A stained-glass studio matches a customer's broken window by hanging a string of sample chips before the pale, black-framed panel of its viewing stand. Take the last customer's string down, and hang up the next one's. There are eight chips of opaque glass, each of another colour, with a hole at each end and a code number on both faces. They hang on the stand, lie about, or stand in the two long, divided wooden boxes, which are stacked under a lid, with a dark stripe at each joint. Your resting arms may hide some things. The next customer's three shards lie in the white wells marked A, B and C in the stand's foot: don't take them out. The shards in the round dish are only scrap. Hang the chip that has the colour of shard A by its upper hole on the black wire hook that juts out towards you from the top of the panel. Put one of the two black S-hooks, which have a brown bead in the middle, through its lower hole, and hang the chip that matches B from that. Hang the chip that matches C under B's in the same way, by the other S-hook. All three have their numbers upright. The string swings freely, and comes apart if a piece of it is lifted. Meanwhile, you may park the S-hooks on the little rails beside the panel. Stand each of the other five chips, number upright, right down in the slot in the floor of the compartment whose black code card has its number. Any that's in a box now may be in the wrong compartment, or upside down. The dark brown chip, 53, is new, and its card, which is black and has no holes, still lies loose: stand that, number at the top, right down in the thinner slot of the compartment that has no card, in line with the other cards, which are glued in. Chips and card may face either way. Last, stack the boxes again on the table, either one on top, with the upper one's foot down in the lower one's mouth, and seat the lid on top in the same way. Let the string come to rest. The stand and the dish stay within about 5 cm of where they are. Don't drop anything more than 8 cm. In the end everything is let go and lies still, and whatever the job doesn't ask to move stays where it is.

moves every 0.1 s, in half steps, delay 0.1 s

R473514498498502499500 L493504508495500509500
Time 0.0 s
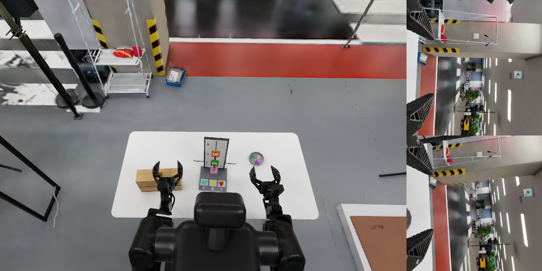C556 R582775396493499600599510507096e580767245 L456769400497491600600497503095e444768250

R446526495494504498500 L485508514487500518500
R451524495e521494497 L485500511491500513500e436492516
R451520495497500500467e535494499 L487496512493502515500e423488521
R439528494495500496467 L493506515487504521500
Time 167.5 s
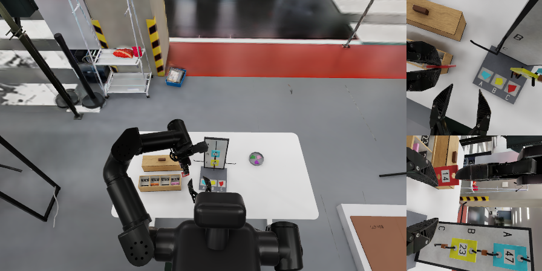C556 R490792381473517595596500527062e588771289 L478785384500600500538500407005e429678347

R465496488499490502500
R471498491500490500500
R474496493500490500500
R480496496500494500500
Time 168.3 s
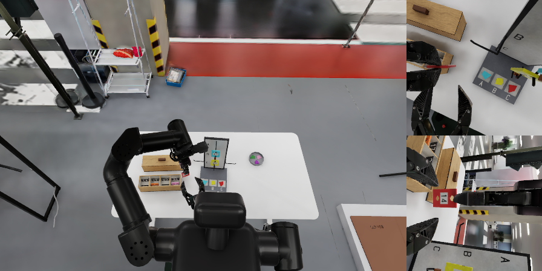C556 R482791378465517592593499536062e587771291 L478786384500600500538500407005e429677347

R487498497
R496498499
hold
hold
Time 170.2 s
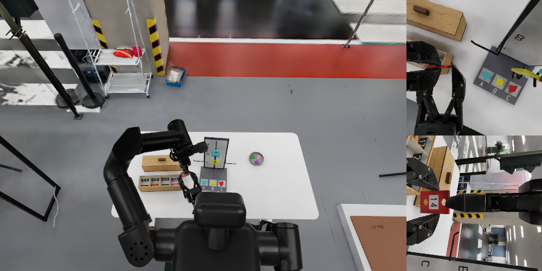C556 R476793388462512592593501538044e579771296 L477786384499600501538501407005e429676347

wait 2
L503500500498500499516
L503500500498500499516
L503500500500500500514
L496500502502500501506
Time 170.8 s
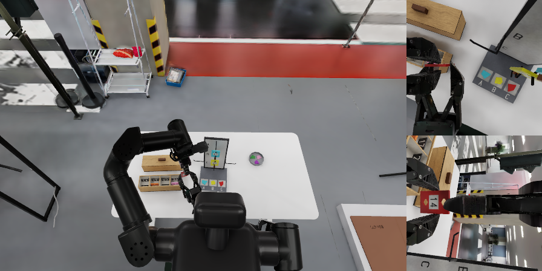C556 R475793388462512592593501538044e579771296 L478785384500600500538500407018e429676347

hold
hold
hold
hold
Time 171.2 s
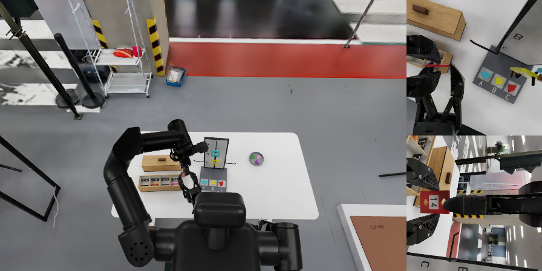C556 R475793388462512592593501538044e579771296 L478785384500600500538500407020e429676347

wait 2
L500486500
L500472500
R527510502498508499490 L489468512500504500500
R551518505498516499490 L477474523500506500500
R567522505497520500490 L460498534500508500540
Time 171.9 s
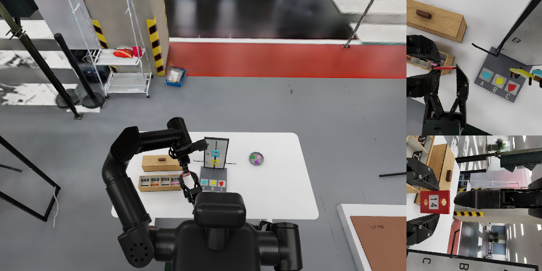C556 R480794389467512594594501533044e580772294 L475780386500600500535500406020e428674346

R568524504497522500490 L450520539500512500540
R565522504497520500490e514500491 L449532535500512500540
R563524504497520500490e514500493 L448534532498510499540
R566524507497520497490 L446532535497510500538
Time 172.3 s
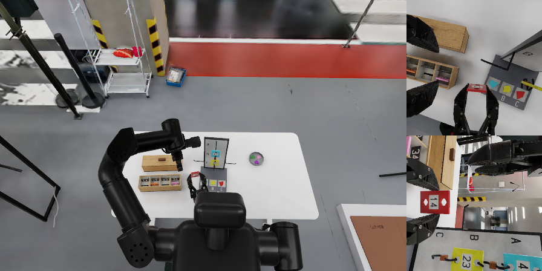C556 R493798390481514597598501519044e582772291 L466785395500600501526500404068e424676344

R563522504497520497490 L444532536499510502527
R565522504497520500490 L446532538500510500514
R565524504497520500490 L446534538500510500505
R565524504497520497490 L447532536499510502500
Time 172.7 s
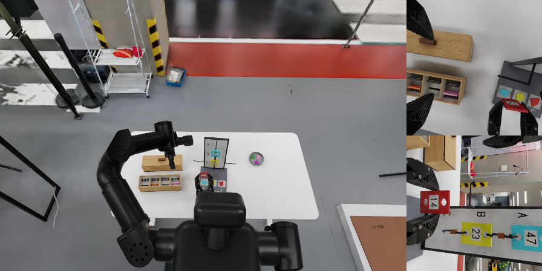C556 R506802391495516599600501505044e584772289 L456790403500600501518501402095e422679344

R554520505498518499490 L449532535499510502500
R544514504498514499490 L450530536500508500500
R536512502497512500490 L455526530498508499500
R530510502499510502490 L463522524499506502500
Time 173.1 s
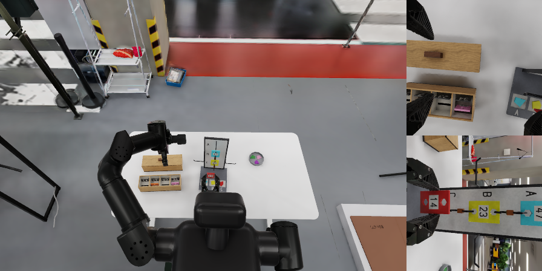C556 R515805392506517598600500494044e584772287 L447796410500600500510500401095e421683345

R517506502 L480514511
R506504500 L485510508500502500500
L487510512500504500500
Re507496514 L481512513500504500500
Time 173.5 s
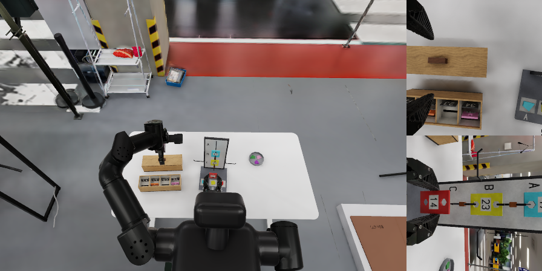C556 R517806392508517598600500492044e584772287 L443798413500600500508500400095e421685345

Re508496515 L486510509
L488508508
L488508508500502500500
L488508508
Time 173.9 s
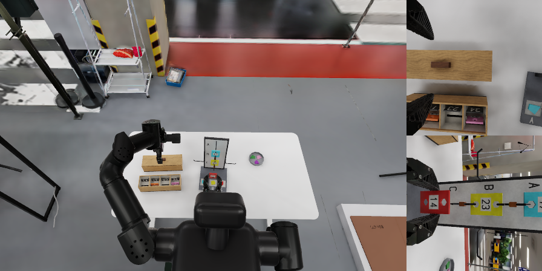C556 R517806392508517598600501492044e585772288 L440799415500600501506501400095e421687346

L488508508499502502500
L493506505
hold
hold
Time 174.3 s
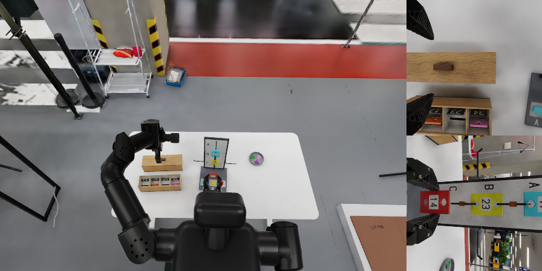C556 R517806392508517598600501492044e585772289 L439800416499600500505500400095e422689347

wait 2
R503490508 L500526500
R505482518501500498490 L498550499
R506482524 L500566494
R503492524 L501566496
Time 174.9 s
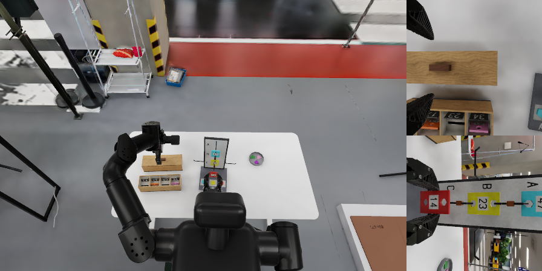C556 R518804395508517598600500492044e585772290 L438810416499600500505500400095e423694348

R502500523 L503566497
R500500521 L500566497
R501502520 L501540498498500499460
R500504518 L500516497500500500460
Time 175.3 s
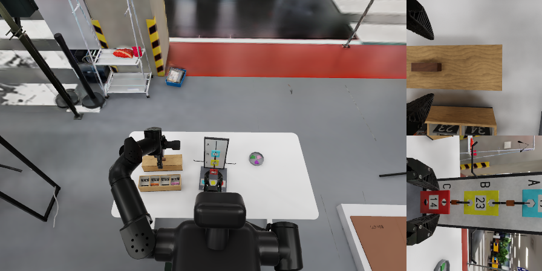C556 R518805398508517598600500492044e585771292 L438819415499600499505499400092e425700349

R500506516 L503500503500500500460
R500506516 L503498500500500500460
R501508514e497496519 L502498501500500500460
R501508511e497496519 L502498501500500500460
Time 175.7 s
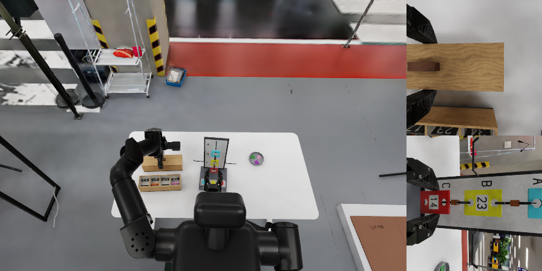C556 R519807401508517598600500491044e584771294 L438820415499600500505500400074e425700349

R497504503 L503472497501500498460
R498506496 L501448493
R497504495 L498428490504500501490
R497502495 L496424483
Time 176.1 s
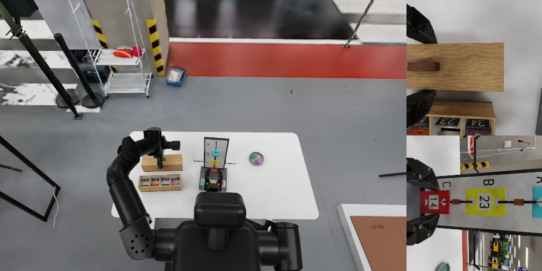C556 R519807401508516598600500492044e584771295 L438812413499600500505500400074e422695347

R497502495 L498426477506500500490
R497500495 L497432473507500501490
R495500496 L497440470507500501490
R497500497e504496511 L499450470
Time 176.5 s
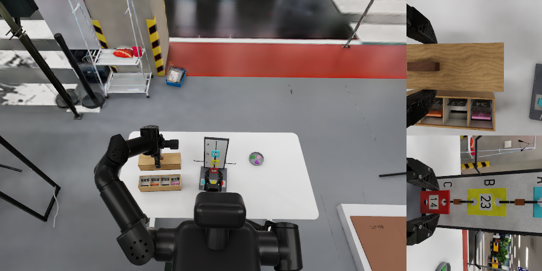C556 R519808400508517598600500491044e584771295 L438799406498600503505503400074e415684341

Re504496514 L498460477504498501490
L498476490
L499490489
L496498483
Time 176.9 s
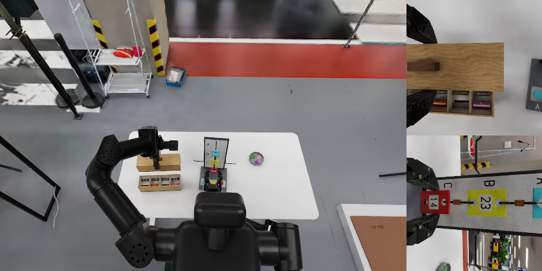C556 R519808400508516598600500492044e584770296 L438795403498600505506505400074e412680338

L496498480
L498498485
L499496489503500500490
L499498489
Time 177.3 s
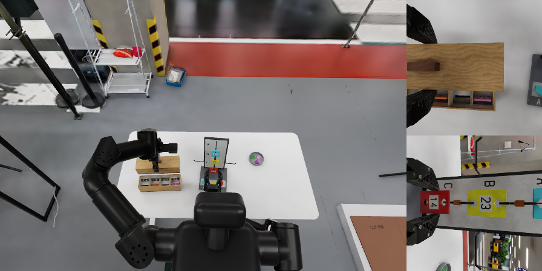C556 R518808400508517598600500492044e584770296 L437796398498600505506505400074e410679336

L496498489
L496498489
L498496496
Re502496510
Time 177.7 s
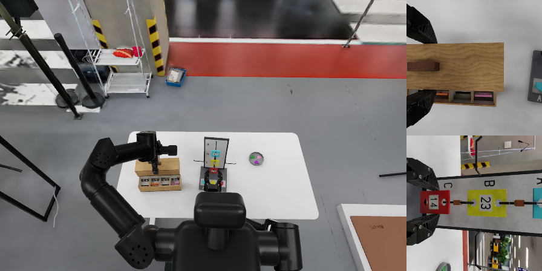C556 R518808400508517598600500492044e584770297 L437796396498600505506505400074e409679335

Re502496510 L499496504
L499498504
L499498504
hold
